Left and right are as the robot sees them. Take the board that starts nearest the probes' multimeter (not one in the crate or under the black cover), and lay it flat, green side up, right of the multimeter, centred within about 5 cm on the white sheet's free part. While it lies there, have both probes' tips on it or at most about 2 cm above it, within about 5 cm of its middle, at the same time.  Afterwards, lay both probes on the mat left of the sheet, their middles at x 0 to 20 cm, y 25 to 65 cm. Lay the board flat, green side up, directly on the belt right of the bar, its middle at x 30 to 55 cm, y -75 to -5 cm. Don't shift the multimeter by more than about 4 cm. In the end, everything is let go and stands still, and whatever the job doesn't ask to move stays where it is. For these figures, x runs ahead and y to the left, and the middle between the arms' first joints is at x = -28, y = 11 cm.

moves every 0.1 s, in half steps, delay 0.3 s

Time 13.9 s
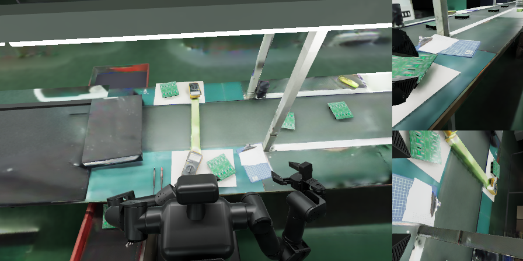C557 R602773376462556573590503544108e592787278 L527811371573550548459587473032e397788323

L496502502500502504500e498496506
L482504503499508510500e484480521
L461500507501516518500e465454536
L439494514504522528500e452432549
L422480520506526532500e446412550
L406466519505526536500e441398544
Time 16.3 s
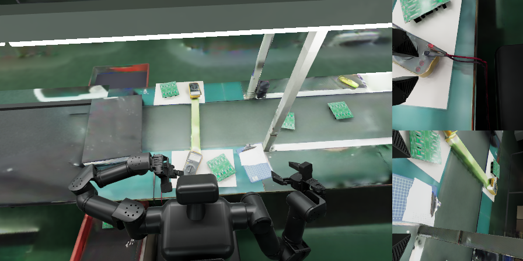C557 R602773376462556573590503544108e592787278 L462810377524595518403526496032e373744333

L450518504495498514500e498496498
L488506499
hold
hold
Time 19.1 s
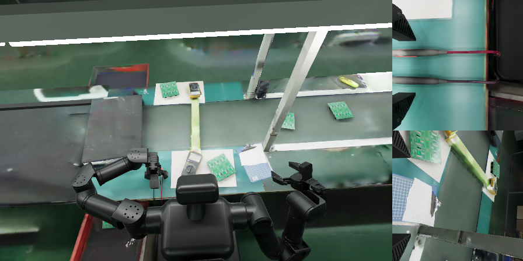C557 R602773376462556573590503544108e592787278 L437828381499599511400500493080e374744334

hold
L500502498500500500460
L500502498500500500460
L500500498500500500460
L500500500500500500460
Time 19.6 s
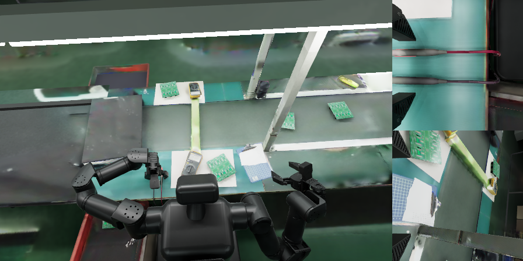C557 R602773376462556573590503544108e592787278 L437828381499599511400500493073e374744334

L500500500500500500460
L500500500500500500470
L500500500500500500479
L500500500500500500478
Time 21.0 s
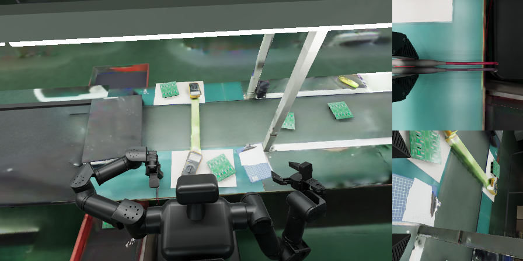C557 R602773376462556573590503544108e592787278 L437822380499600510400500493024e373742334

L500484506
L500492504
L500496502
L500496504
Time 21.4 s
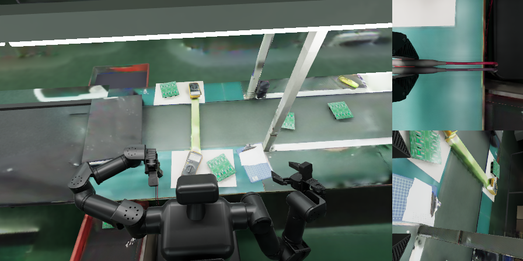C557 R602773376462556573590503544108e592787278 L437818380499600510400500493024e373741334

L500496504
L502496504
hold
hold
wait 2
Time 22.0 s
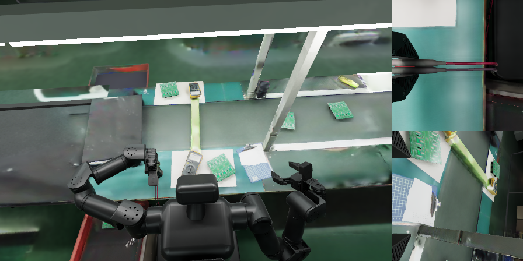C557 R602773376462556573590503544108e592787278 L437817381499599510400500493024e373741334

hold
L514494505498500498490e505500508
L549480518499500492490e520498533
L594458533497498486490e538492561
L632438538495498484490e560486585
L652424535493500483490e577478594
L661416520491502485490e590468593
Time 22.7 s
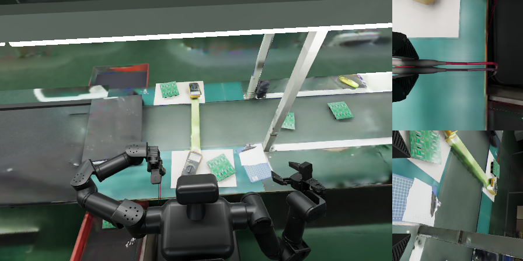C557 R602773376462556573590503544108e592787278 L448813384505600508400506493024e378739341

L652418505491502489490e594462581
L633426491491504491490e588460564
L601442487490502495490e571466545
L559464490e544478525
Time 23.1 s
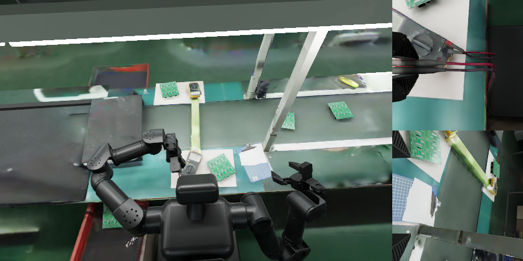C557 R602773376462556573590503544108e592787278 L480796387516599500402516492024e394735358

L522486498e515492509
L504498500
hold
hold
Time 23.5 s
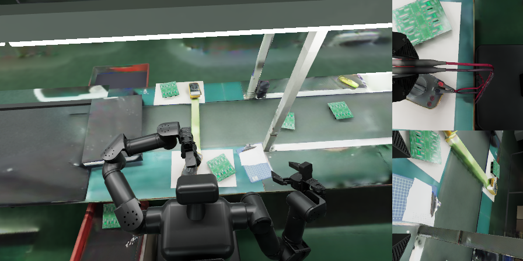C557 R602773376462556573590503544108e592787278 L495788384518598496402517493024e405730365

hold
L516510501496500498490e514510507
L560536504488500495490e551530522
L610566500480498493490e596554533
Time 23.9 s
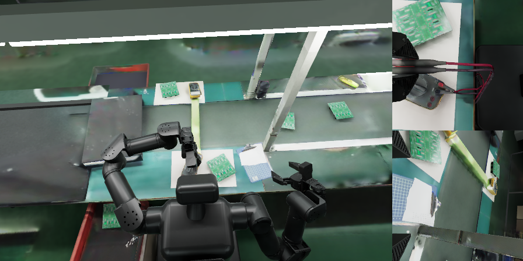C557 R602773376462556573590503544108e592787278 L495788385518598496402517492024e408731367

L643588486476496492490e626572529
L650594471474494492490e633578516
L631582461476494494490e618570500
L585554468484496497490e577546495
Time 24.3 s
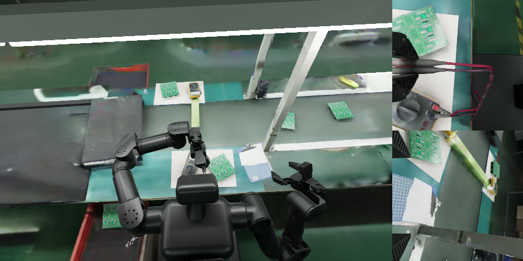C557 R602773376462556573590503544108e592787278 L515799385522596485403521489024e421738370

L533524486492498497490e530520496
L504508498
hold
hold
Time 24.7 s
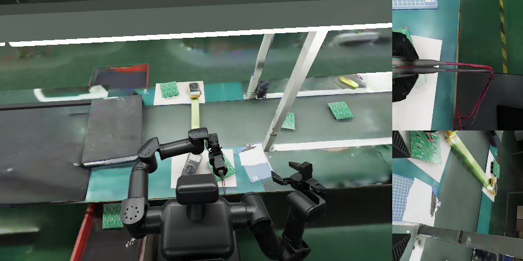C557 R602773376462556573590503544108e592787278 L534810379526593475404523485024e439748371

hold
hold
hold
hold
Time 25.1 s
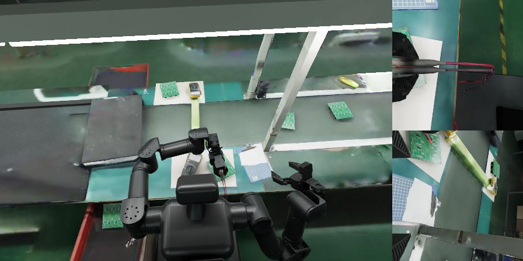C557 R602773376462556573590503544108e592787278 L534810379526593475404523484024e439748371

hold
L500504500
L500506500
L500508500
L500508502
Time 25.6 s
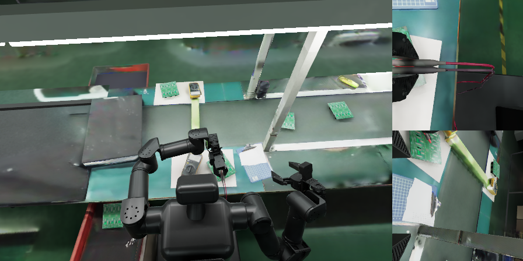C557 R602773376462556573590503544108e592787278 L533810379526593475404523484024e439749371

L502508500
L502506500
L502506500
L502506500
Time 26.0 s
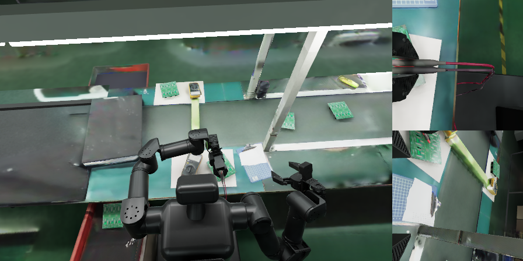C557 R602773376462556573590503544108e592787278 L533812379526593475404523484024e439749371

L502506500
L502506500
L502506500
L502504498
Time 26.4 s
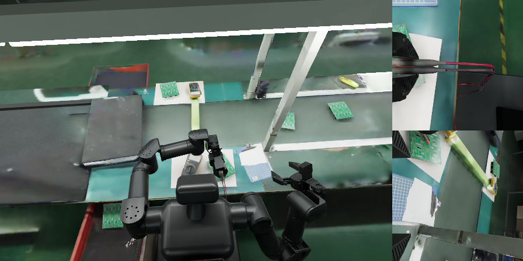C557 R602773376462556573590503544108e592787278 L534813378526593475404523484024e439750371

L502504498
L502506500
L500506500
L500504500
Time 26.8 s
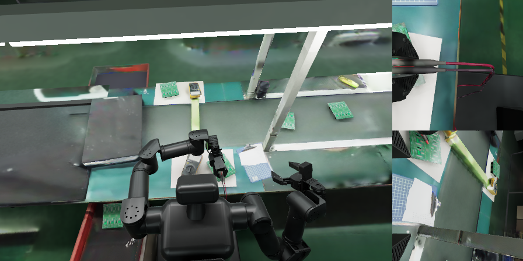C557 R602773376462556573590503544108e592787278 L534814378526593475404523484024e440750371

L502504500
L502504500
L500504500
hold
hold
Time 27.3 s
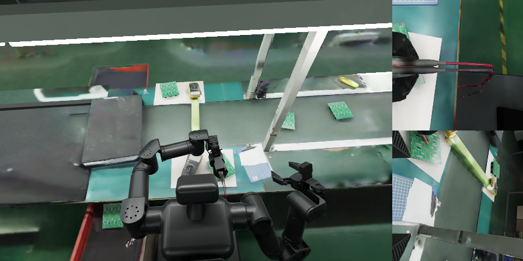C557 R602773376462556573590503544108e592787278 L534814378526593475404523484024e440750371

hold
hold
hold
hold
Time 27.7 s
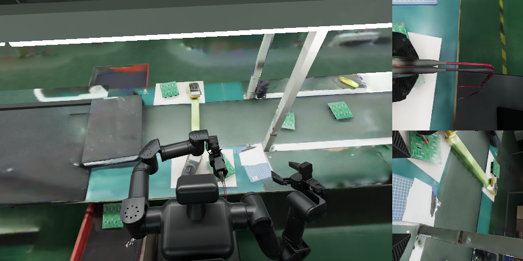C557 R602773376462556573590503544108e592787278 L534814378526593475404523484024e439750371

L488492503502500502490e492494501
L455470513506502504490e462478505
L410438526512506507490e423454507
L380410527516506505490e396436501
L366394516520508507490e380426489
L363392502521508510490e383424478
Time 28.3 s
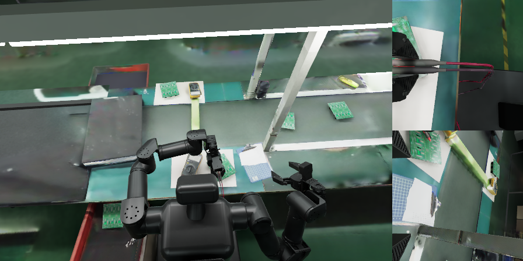C557 R602773376462556573590503544108e592787278 L524810380522595478403520487025e431746370

L378400489520508507490e396430468
L403422485516506507490e418446466
L441450486512506505490e452466476
L478476492506504500490e481484491
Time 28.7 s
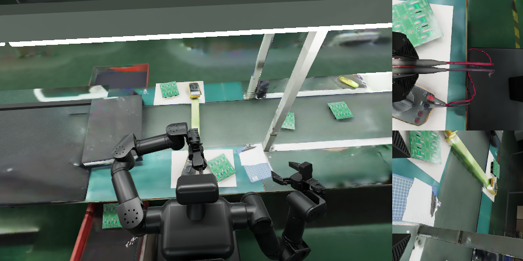C557 R602773376462556573590503544108e592787278 L496791382516598489401515493025e411734368

L496488498
L500492500
L500492500
L500492500
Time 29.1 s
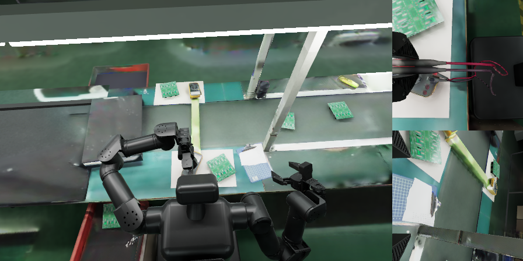C557 R602773376462556573590503544108e592787278 L489786380514599493401513496025e402729364

L500492500
L500496500
hold
L489508507e492506495
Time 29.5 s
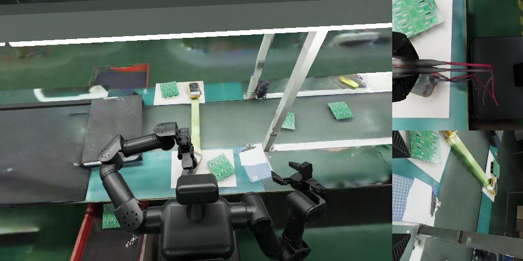C557 R602773376462556573590503544108e592787278 L489785380514599493401514496025e402728364

L462536525506496498490e471524484
L421576542508492501490e444546464
L383610538508494503490e428560445
L354634524507494509490e421564428
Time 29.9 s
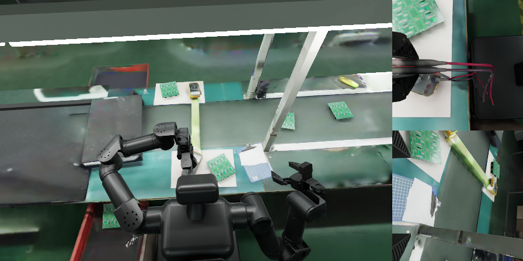C557 R602773376462556573590503544108e592787278 L487786382514599495401514496025e400730362

L334642498503494514490e424558418
L338632472499498518490e436544417
L363604460495500518490e451528430
L414564464495500512490e471516456
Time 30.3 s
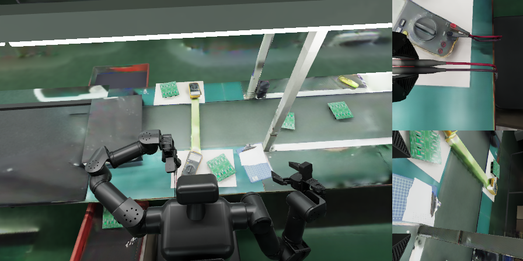C557 R602773376462556573590503544108e592787278 L456812390509600505401509494025e385741349

L465528481e487506481
L497508492
L502504496
L500504498
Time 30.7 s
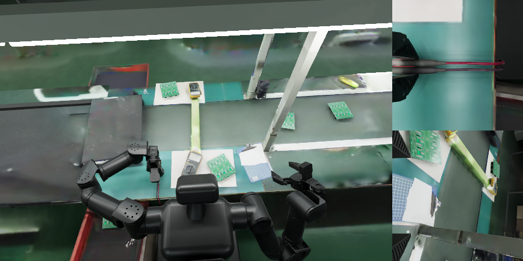C557 R602773376462556573590503544108e592787278 L437826385500600504400500493025e377745339

L500502498
L500502498
hold
hold
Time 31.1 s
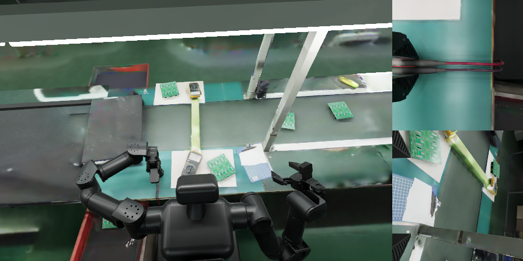C557 R602773376462556573590503544108e592787278 L437826384500600503400500493025e377745338

L500504498498500500532
L502506498500500500532
L502492500500500500527
L500478498498500500511
L498470502
L498468504
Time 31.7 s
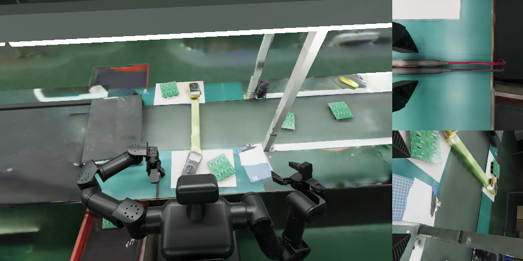C557 R602773376462556573590503544108e592787278 L437826383500600502400500493052e377745339

L500468504
L500468504
L500468504
L498468504
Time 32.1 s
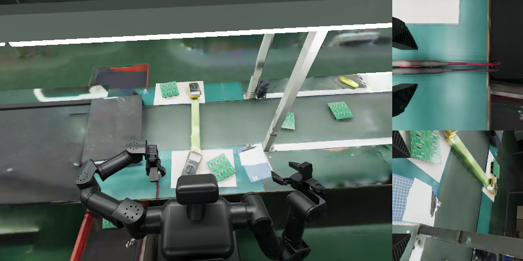C557 R602773376462556573590503544108e592787278 L437821383500600502400500493055e376744339

L498480504
L498492504
L498496502
hold
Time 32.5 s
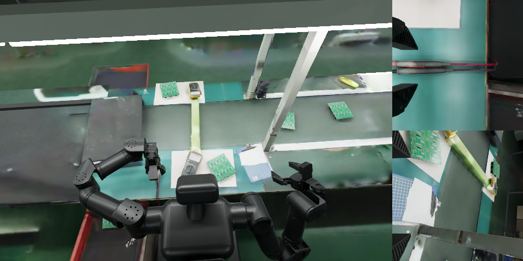C557 R602773376462556573590503544108e592787278 L437816384500600502400500493055e376742338

hold
hold
hold
R504504502498500498500e500500498
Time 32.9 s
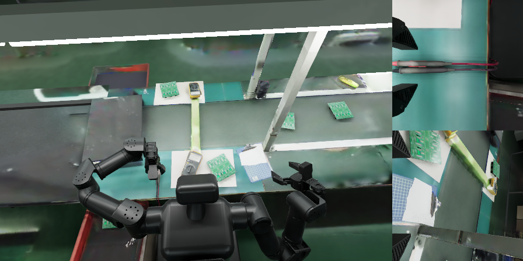C557 R602773376462556573590503544108e592787278 L437815384500600502400500493055e376742338

R516518507497502488500e501496492
R527536514494504475500e499492484
R537552519490506465500e500488476
R540562523489504457500e502484470
R540568525488500449500e503480464
R534568529490494441500e503476460
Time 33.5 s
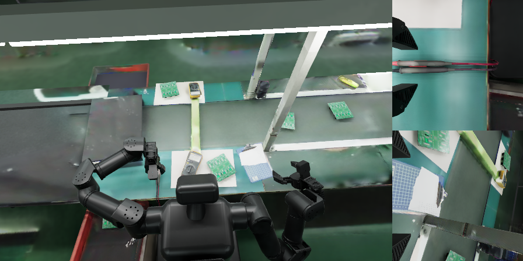C557 R608779379475564573591489541108e592785275 L437815384499600502400500493055e376742338

R518564531492486437500e501472456
R496562530494478437500e501468454
R466560532496470440500e499464452
R432558527500462444500e499460452
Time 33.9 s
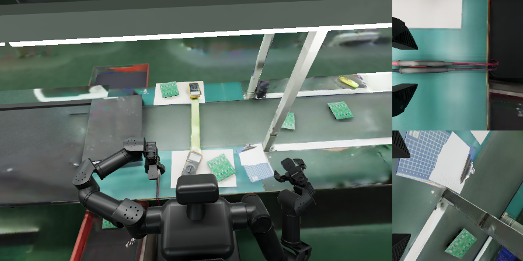C557 R618790386505572569577453543108e592781268 L437815384499600502400500493055e376742338

R394556522506454450500e498456450
R363558508507450458500e495454452
R334558490506446468500e495454456
R317552473508444478500e495454458
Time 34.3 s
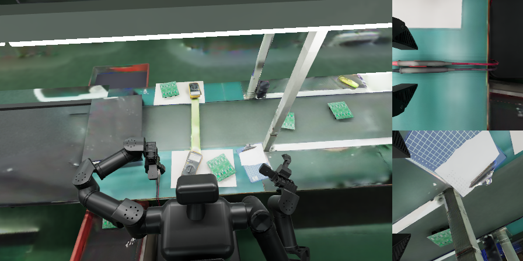C557 R607799393518563576536424554108e592774258 L437815384499600502400500493055e376742338

R313546456509444487500e497454462
R320538441506450494500e496456468
R338532432504456500500e496460474
R364520436504464504500e498466478
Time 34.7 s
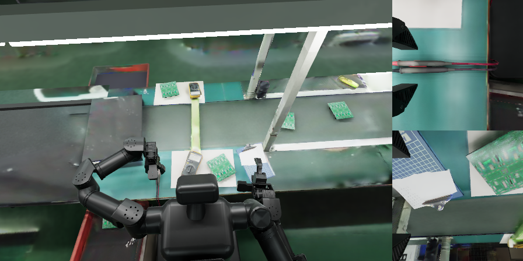C557 R571807390497553585497415553108e591765250 L437815384499600502400500493055e376742338

R402514447502474504500e499474486
R442508466500484504500e499484492
R477504484500494502500e500494496
R496502496
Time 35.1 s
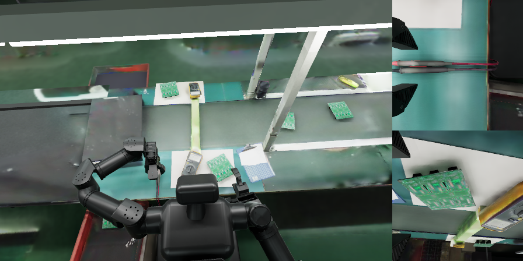C557 R543811379475550583485413547108e590759245 L437815384499600502400500493055e376742338

hold
hold
hold
R500514500498500500460
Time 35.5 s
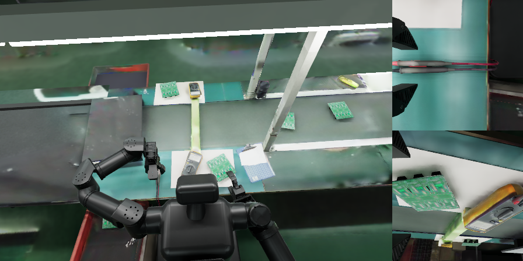C557 R541811377472550582484413547108e590757245 L437815384499600502400500493055e376742338

R500524500500500500460
R500526502500500500460
R500524502500500500460
R500520504500500500461
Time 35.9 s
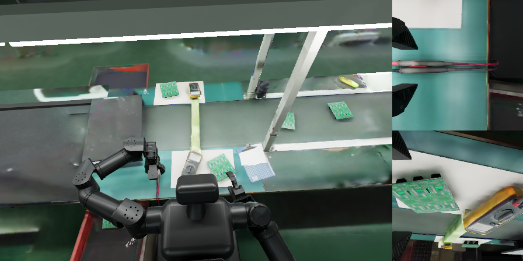C557 R541814377472550582484413547088e590758245 L437815384499600502400500493055e376742338

R500518502500500500471
R498514502500500500484
R498514502500500500494
R500512502
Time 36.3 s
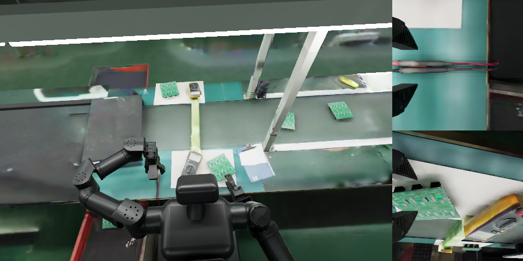C557 R541818377472550582484414548044e590760246 L437815384499600502400500493055e376742338

R500508502
R498504506
R497500512e507510511
R497500512e507510513
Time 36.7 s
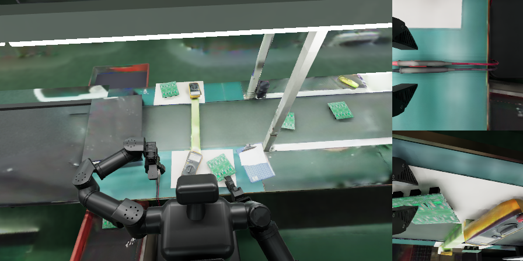C557 R541821377472551582484414548033e590761247 L437815384499600502400500493055e376742338

R495500510
R495502508
R497502508
R497502508
